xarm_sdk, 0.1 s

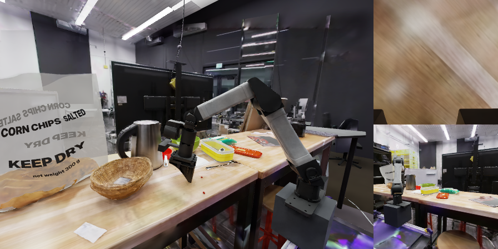R 306 277 19, 13 12 -98, 67 -74 0, 22. Camera -103 616 327, 78 -60 -17, -60 -80 3
arm.set_servo_cartesian([305.9, 276.7, 18.7, -179.8, -10.1, 41.8])
arm.set_gripper_position(254)

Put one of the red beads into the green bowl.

arm.set_servo_cartesian([307.6, 274.0, 12.6, -179.9, -9.8, 41.3])
arm.set_gripper_position(247)
